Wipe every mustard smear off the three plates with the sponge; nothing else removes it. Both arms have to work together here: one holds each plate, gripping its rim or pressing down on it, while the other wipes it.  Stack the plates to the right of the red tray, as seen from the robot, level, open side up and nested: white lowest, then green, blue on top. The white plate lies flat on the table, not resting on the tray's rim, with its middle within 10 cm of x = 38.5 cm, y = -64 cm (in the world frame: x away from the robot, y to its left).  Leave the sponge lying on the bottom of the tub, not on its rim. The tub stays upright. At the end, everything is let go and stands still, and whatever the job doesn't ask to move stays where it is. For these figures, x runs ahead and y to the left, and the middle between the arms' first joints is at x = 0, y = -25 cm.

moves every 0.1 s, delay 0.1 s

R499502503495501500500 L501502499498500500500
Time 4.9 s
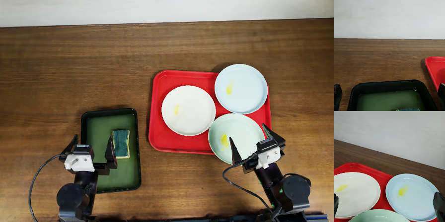C569 R552677304467507594593484533092 L449678301503509600600495497093

R499504507490501501500 L502503499496499500500
R499505512484502501489 L504503498494499500500
R499496515483504502489 L504501497494498500500
R498492517483504503488 L503496497494497500494
R499493518482505503493 L503490497494496500494
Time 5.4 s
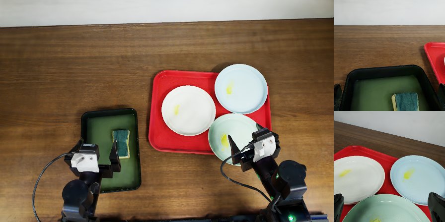C569 R551683307468527591593491535080 L451684300504520598600496496092

R499496518481505503490 L502491497493495500495
R498495519481505503493 L501492497493494499500
R497494520481505503490 L501492497493494499500
R497494521482505503493 L501492498493494499500
R496494521482505504490 L501492499494494498494
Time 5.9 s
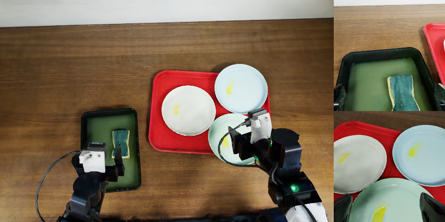C569 R550687312472557578595505531064 L454688298503537593600499498086

R496494521482505504493 L502492499494494498494
R496494522482504504489 L503492499493494498495
R496495523482504503492 L504492499493494498500
R494494523483504504490 L504492500494494498500
R494495524483504505493 L504492500494494497500
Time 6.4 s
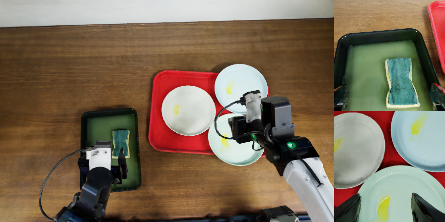C569 R549691317475580555596515522047 L456692296499552586600501501079

R494497523482504505490 L505493501494494497494
R494497524482504505493 L506493501494494497494
R493498524482504505490 L507493501493495497495
R493498525482504505493 L508493501493495497500
R493500524481504505490 L509493502494495497500
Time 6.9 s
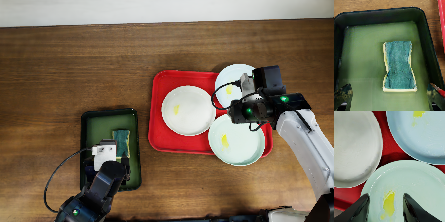C569 R548693323476593528597522511031 L458696294495565576600503504073

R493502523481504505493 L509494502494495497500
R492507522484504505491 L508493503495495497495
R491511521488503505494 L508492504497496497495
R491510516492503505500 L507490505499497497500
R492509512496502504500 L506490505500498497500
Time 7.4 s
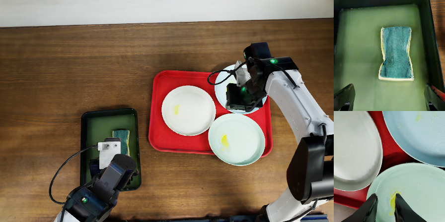C569 R546698329474597503597526501018 L460698292491574567600505507068

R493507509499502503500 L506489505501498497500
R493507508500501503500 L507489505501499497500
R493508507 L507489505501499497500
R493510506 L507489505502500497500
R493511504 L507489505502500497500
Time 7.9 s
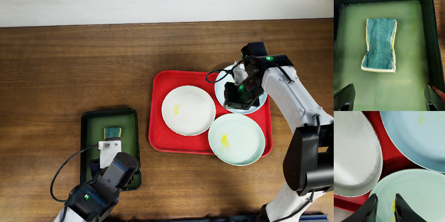C569 R545700331473596502596527499018 L460699292490576564599505509068

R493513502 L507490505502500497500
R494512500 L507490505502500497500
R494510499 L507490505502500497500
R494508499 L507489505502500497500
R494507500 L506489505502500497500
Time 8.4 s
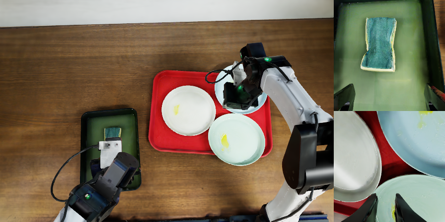C569 R545702332473596502596527498018 L461699292490576564599505509068

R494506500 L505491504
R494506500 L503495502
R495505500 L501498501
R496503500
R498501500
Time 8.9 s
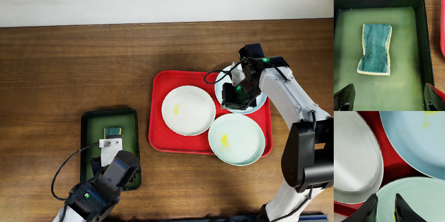C569 R544704332472596501596528498017 L462696293492575565600503509068

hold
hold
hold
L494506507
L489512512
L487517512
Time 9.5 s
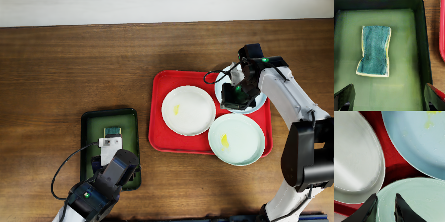C569 R544704332471596501596529498017 L462696295493574567599500511068

L488522503496503504500
L490523500495504504500
L491521501496504503500
L491520500497503503500
L492520498496503503500
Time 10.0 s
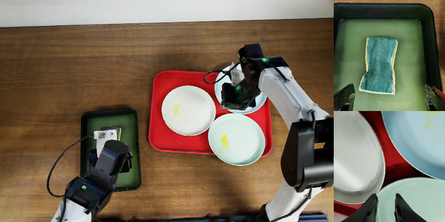C569 R544704332471596501596529498017 L458698301493574567599500511068

L492519498496503503500
L492518498497502502500
L492518498497502502500
L493517496497502502500
L494515495497502502500
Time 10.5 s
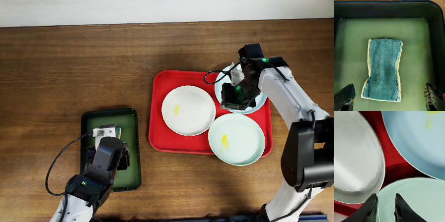C569 R544704332471596501596529498017 L457702303493575566599500511068

L495513493497502502500
L496512494497502502500
L496512493497501502500
L496512494498501502500
L497509495
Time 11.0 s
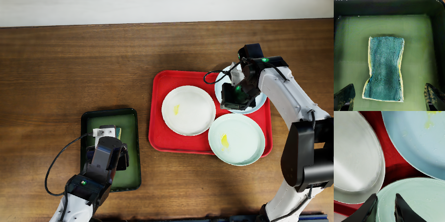C569 R544704332471596501596529498017 L456703302493576565600501509068

L498505497
L499501499
hold
hold
hold
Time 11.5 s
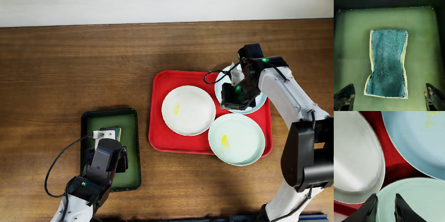C569 R544704332471596501596529498017 L455705301492576564600503508068

R495512505500500499500 L499508507
R490522508 L499515513
R491522505498500498500 L498517509
R494519501497501498500 L498521505495501501500
R497514503 L499517509
R498514504 L500517510
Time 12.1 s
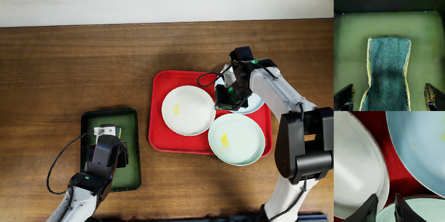C569 R540711334471596500596529498017 L455710306493575566600501510068

R499511501 L500514504497501501500
R500510500 L500512503
R500508500 L499510504
R500508500 L499511504
R501508500 L500510503
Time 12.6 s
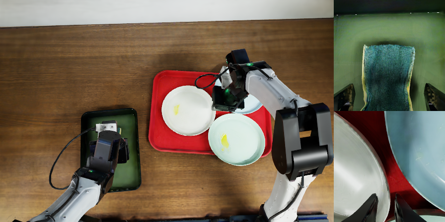C569 R538715335471596500596529498017 L454714310492575565600502510068

R501508500 L500510503
R501508500 L500510503
R500507500 L499509502
R501505500 L500506501
R502502500 L500504500
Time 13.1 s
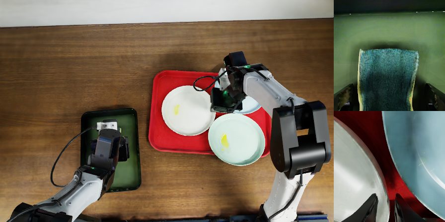C569 R538718335471596500596529498017 L454717311492576565600502509068

R503501500 L500503500
R503501501 L501502500
R502500501 L501502500
L501502500
hold
hold
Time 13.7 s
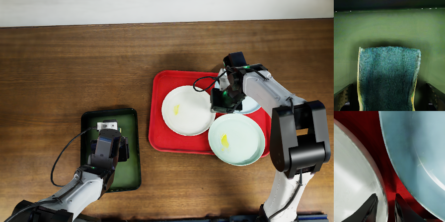C569 R538719334472596500596528497017 L454718311492576564600503509068

hold
hold
hold
R500499500500500500482 L501499501501500500462
R500500500500500500482 L501499501501500500462
L500499501500500500482
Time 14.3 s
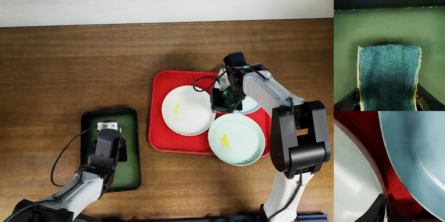C569 R538719334472596500596528497004 L454718311492576564600502509043

L499500500500500500491
L500499501500500500491
L500499501500500500491
L501485506
L502472512
L502469514
L503459516506500498490
